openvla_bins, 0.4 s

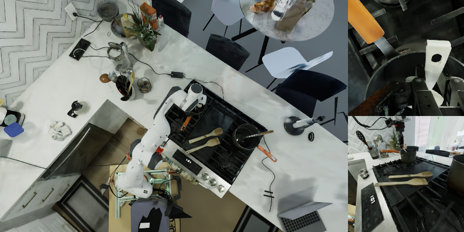R 125 -82 1375, -3 25 97, -50 -84 20, 18. Camera 1491, 0 -24 -97

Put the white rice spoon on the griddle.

137 139 96 158 153 91 0
